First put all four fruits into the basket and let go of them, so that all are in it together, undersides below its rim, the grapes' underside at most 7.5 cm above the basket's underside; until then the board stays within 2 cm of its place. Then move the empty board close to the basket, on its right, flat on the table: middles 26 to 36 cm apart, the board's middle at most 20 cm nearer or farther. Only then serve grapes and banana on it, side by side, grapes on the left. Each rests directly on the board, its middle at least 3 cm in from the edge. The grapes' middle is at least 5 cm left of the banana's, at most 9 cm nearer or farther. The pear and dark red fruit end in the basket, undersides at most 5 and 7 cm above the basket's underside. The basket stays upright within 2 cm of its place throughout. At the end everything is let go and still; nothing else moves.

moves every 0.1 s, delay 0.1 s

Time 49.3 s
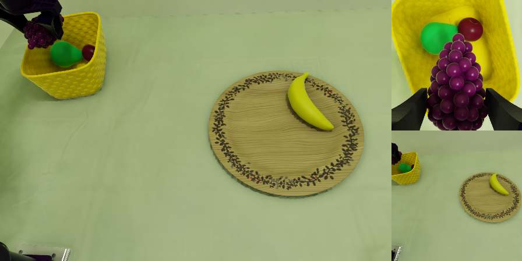C556 R410588373494598519597510480066

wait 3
R499513500498501501490
R497526501495501501490
R497539502493500501490
R497548502491500501490
R498549502491500501490
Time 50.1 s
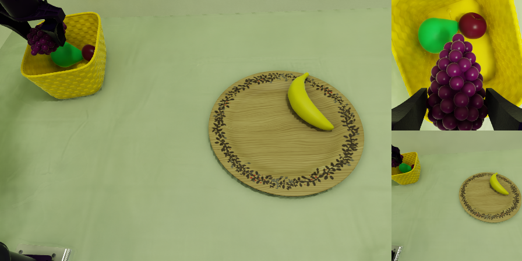C556 R409594373493599515597510479066

R498545502492500500490
R499534503495500500490
R499527504497500500490
R500523504498500500490
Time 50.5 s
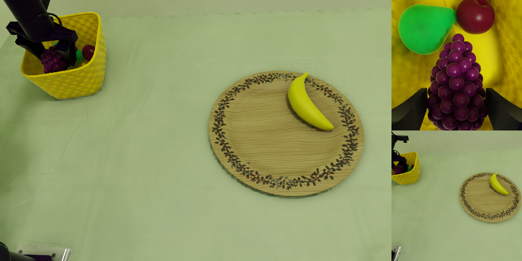C556 R409608373492600505597509478066

R500521504498500499490
R500519504
R500516504498500499490
R500511504
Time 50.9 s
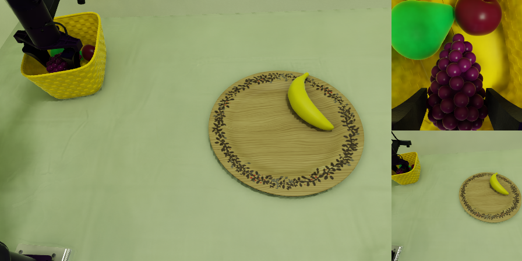C556 R408613373492600502597508478066

R501510504
R501511502
R502513501498501500490
R502514501
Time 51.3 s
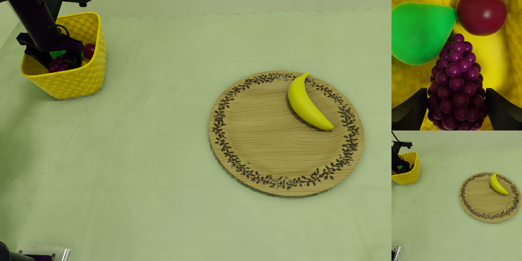C556 R408615374492600501597508479066

R501512502
R501508502499500499515
R501506502500500499515
R502505502500501499513
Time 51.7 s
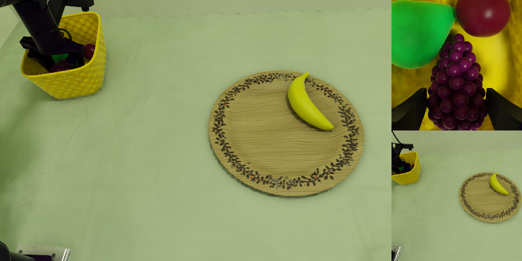C556 R408617374492600500597508478079

R502505501
R501505501
R501504501
R501503501
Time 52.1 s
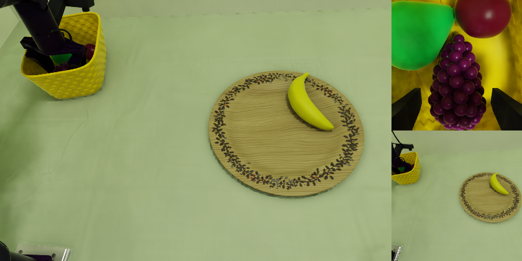C556 R408618374492600500597507478080

R502502501
hold
hold
hold
